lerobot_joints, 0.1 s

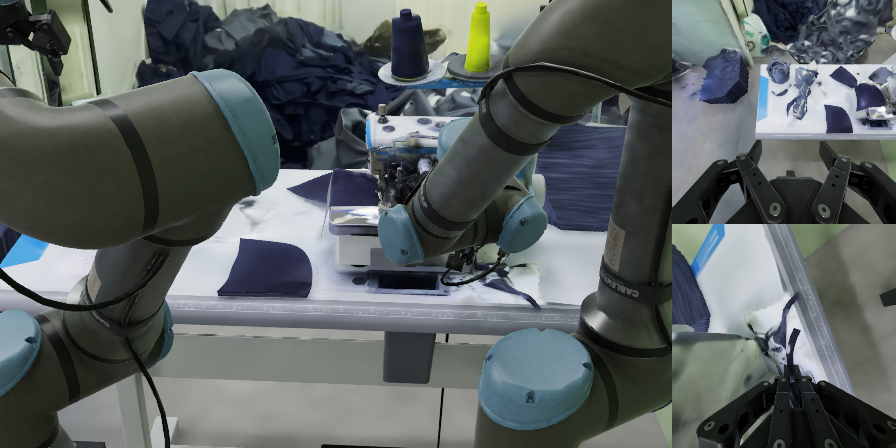R joints -58 -90 -144 -18 71 141, 459 -283 60, 40 -14 -91, -83 37 -42, 10. L joints -45 -54 -110 -85 71 41, 375 367 410, 48 -2 -88, -1 -100 1, 87. Camera -727 -128 801, 87 5 -49, 6 -100 0
{"right_j1.pos": -58.3, "right_j2.pos": -90.2, "right_j3.pos": -143.7, "right_j4.pos": -17.8, "right_j5.pos": 71.4, "right_j6.pos": 141.1, "right_grip.pos": 12, "left_j1.pos": -45.3, "left_j2.pos": -54.1, "left_j3.pos": -110.4, "left_j4.pos": -85.4, "left_j5.pos": 71.5, "left_j6.pos": 41.1, "left_grip.pos": 99}

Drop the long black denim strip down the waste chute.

{"right_j1.pos": -43.5, "right_j2.pos": -89.9, "right_j3.pos": -151.2, "right_j4.pos": -11.2, "right_j5.pos": 55.1, "right_j6.pos": 129.5, "right_grip.pos": 0, "left_j1.pos": -45.3, "left_j2.pos": -54.1, "left_j3.pos": -110.4, "left_j4.pos": -85.4, "left_j5.pos": 71.5, "left_j6.pos": 41.1, "left_grip.pos": 100}
